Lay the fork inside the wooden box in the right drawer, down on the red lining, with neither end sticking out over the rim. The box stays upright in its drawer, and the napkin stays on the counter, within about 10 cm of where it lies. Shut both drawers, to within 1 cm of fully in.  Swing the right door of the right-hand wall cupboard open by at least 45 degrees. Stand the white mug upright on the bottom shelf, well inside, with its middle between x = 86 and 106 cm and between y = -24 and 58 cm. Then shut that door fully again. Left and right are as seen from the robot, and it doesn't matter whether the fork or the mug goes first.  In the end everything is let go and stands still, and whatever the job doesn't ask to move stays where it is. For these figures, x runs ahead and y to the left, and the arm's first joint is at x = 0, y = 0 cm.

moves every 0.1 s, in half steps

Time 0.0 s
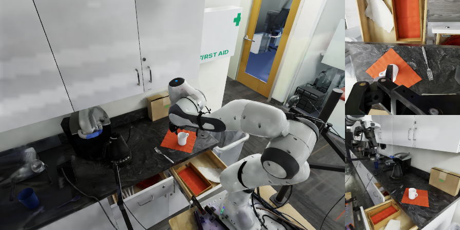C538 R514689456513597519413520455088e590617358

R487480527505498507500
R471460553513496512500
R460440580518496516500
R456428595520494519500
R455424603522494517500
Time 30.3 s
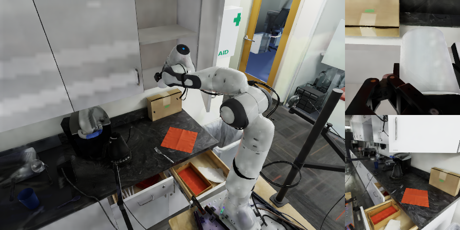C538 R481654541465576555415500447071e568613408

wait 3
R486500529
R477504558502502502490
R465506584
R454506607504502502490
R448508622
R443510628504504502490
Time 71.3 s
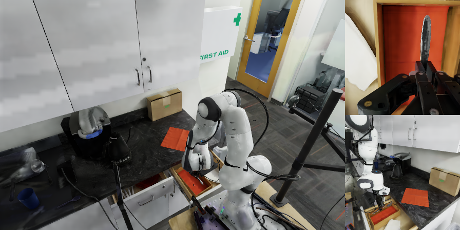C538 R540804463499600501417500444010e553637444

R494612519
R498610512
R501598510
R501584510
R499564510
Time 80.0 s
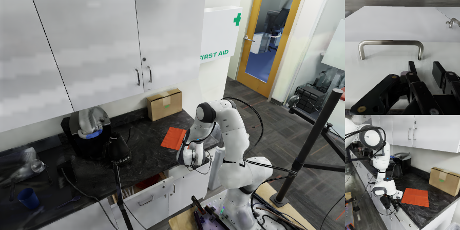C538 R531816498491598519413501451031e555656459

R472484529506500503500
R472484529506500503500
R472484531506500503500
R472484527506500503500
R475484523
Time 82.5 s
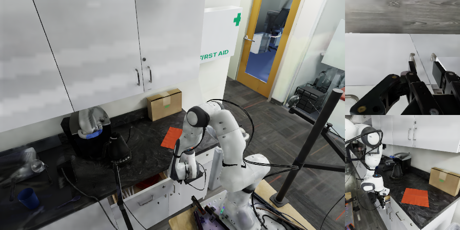C538 R515818461493600506414497450031e539654450

R434472429498504500500
R428472434
R423474440500504502500
R421476442
R419478439500504502500
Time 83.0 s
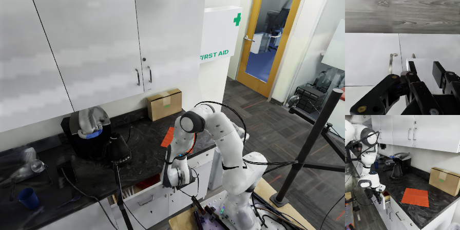C538 R501817452491599507414496449031e529654441

R417482437498504504500
R419484437496504503500
R416486449496504503500e455484428
R412490461498506504500e457490428
R417490473499504504500
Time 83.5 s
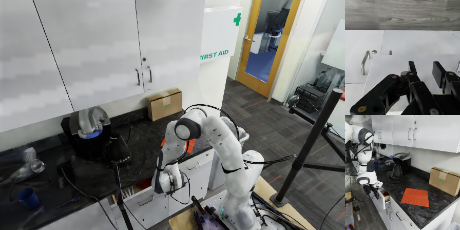C538 R484816444487599507414493449031e521654431

R432492495499504504500
R452494514499504504500
R462498544501506504500
R466500562503506506500
R460500576505504507500
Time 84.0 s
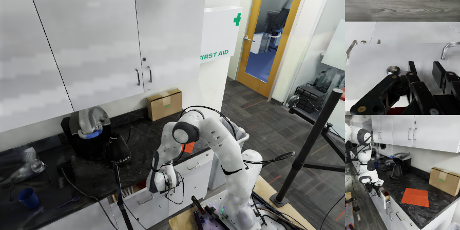C538 R474815448483598510414490450031e518655428

R463498566505502507500
R463498566505500507500
R468498560505500507500
R471498555503498504500
R476498549503498504500
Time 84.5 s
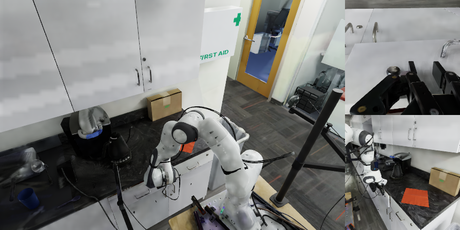C538 R468815458479597513413488451031e518658431

R478496544
R481496536502498502500
R486496530
R489496523502496502500
R489496521
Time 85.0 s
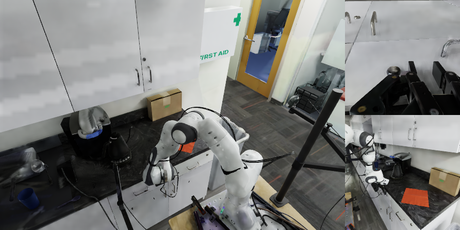C538 R465815463478596515414488451031e518659432

R489496521
R489494523
R487494523
R487492523
R487492523
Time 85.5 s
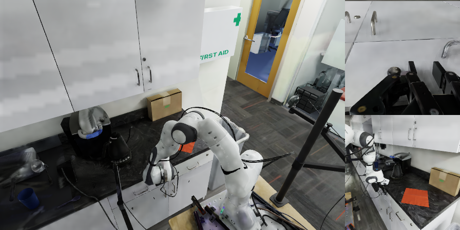C538 R465816464478596514414488451031e518659431

R487492523
R487492523
R487492523
R487492523
R487492523
R487492523
R510460503500500498500
R533428482497500494500
R553396462493500489500
R572368441490500487500
R563384435489500489500
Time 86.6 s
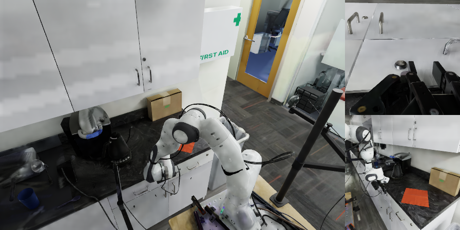C538 R469808463482597514414491449031e519652426

R557400433489502491500
R554424436491504493500
R547448449491504495500
R538464458493504495500
R530474468492506497500
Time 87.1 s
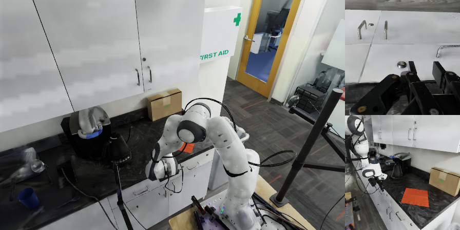C538 R474798458484598512415493448031e523641418

R524480471492506497500
R518482470494506499500
R516480472494504499500
R513480475494504499500
R508482481
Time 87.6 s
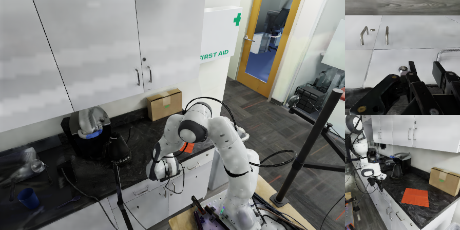C538 R476797455485598510414492450031e524639416

R505488491
R502496498
R502502502
R499506504
R498508504
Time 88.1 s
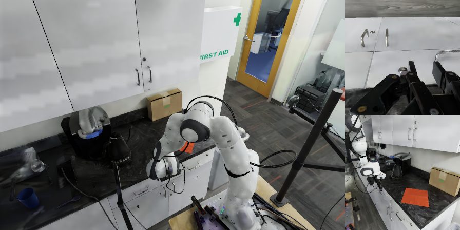C538 R477795454485599509413492451031e525637415

R498508504
R496508503
R496508503
R496508503
R496508503
R496506503
R496504503
R496502503
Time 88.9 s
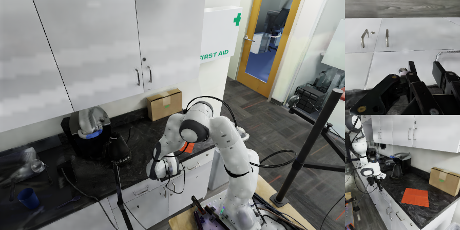C538 R477796454486599509413492451031e525637415

R498502504
hold
hold
hold
hold
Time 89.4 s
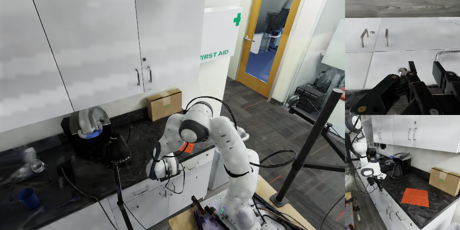C538 R476796454486599509413492451031e524638415

hold
hold
hold
hold
hold
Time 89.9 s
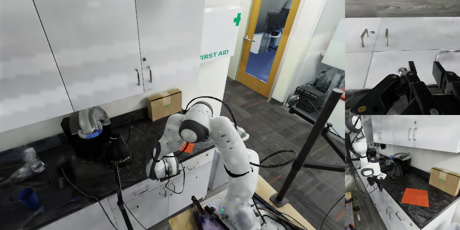C538 R476796454485599509413492451031e524638415

hold
hold
hold
hold
hold
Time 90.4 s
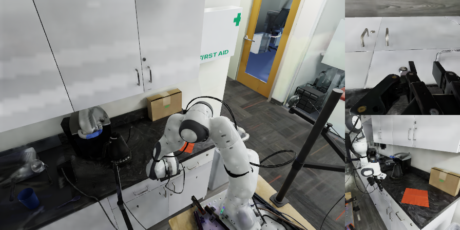C538 R477796455485598509413492451031e524638416

done
